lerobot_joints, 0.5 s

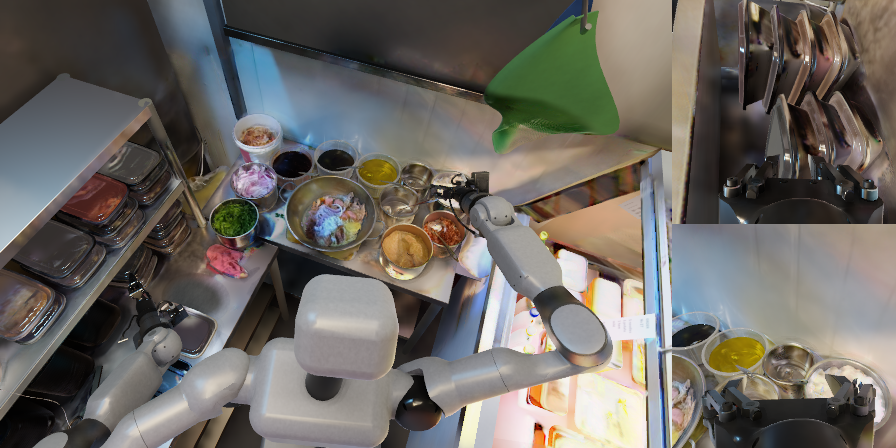R joints -86 -34 51 96 121 -25 2, 658 -321 302, 78 22 -58, 27 -96 -1, 88. L joints -19 39 88 -133 -9 39 -28, 297 624 148, 73 64 -25, -19 -16 -97, 31. Camera -158 -19 1276, 54 2 -84, 9 -100 3
{"right_j1.pos": -86.5, "right_j2.pos": -34.3, "right_j3.pos": 51.0, "right_j4.pos": 95.6, "right_j5.pos": 121.0, "right_j6.pos": -24.7, "right_j7.pos": 1.7, "right_grip.pos": 100, "left_j1.pos": -18.6, "left_j2.pos": 39.4, "left_j3.pos": 88.2, "left_j4.pos": -132.9, "left_j5.pos": -9.3, "left_j6.pos": 39.1, "left_j7.pos": -28.3, "left_grip.pos": 35}

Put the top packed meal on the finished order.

{"right_j1.pos": -86.5, "right_j2.pos": -34.3, "right_j3.pos": 51.0, "right_j4.pos": 95.6, "right_j5.pos": 121.0, "right_j6.pos": -24.7, "right_j7.pos": 1.7, "right_grip.pos": 100, "left_j1.pos": -18.0, "left_j2.pos": 37.1, "left_j3.pos": 87.1, "left_j4.pos": -130.5, "left_j5.pos": -10.6, "left_j6.pos": 38.5, "left_j7.pos": -28.5, "left_grip.pos": 37}
